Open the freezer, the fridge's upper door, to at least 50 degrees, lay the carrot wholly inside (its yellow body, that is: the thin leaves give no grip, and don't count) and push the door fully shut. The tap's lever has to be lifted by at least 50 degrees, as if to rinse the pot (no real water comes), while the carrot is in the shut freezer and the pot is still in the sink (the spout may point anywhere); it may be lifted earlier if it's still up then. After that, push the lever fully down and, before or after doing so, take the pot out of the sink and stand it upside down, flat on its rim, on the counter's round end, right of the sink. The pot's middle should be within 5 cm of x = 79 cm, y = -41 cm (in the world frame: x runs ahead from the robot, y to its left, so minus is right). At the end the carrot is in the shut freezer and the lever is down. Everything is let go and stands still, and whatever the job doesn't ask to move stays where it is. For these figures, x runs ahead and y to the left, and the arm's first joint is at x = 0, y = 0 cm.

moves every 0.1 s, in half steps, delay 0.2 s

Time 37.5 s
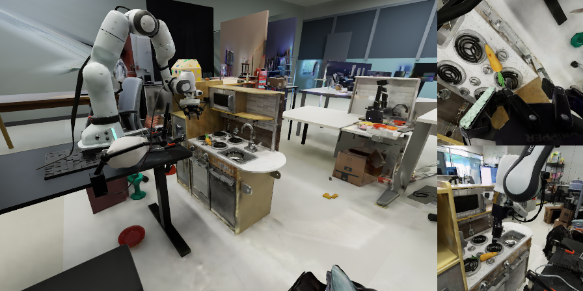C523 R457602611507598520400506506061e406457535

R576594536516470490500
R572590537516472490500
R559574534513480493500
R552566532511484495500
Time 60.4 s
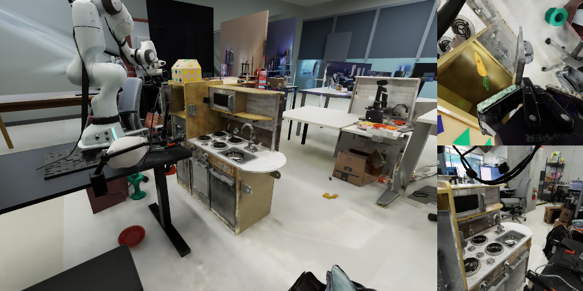C523 R391552649510595530401510501000e361437529

R581500495514496490500
R565502495512496491500
R569506504510496491500
R571508517510496489500
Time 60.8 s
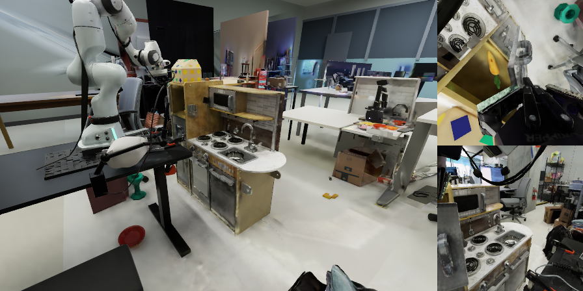C523 R402552648513593533401514501000e363437529

R576510523511498489500
R569510527510498489500
R564510531510498489500
R554508533510498489500e512516538
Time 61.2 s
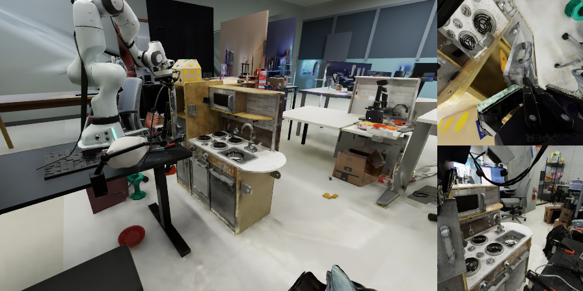C523 R412551648517591537402518501000e364438530

R546506533510500489500e512514536
R532506529506500492500
R526506526504498493500
R518506528505498495500
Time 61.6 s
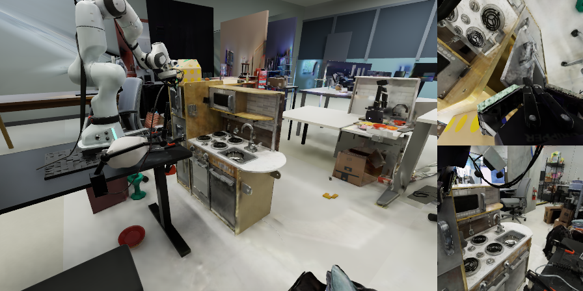C523 R420552650521590539402522502000e366439533

R516504531505498497500
R518504530505498497500
R518506530
R513506526
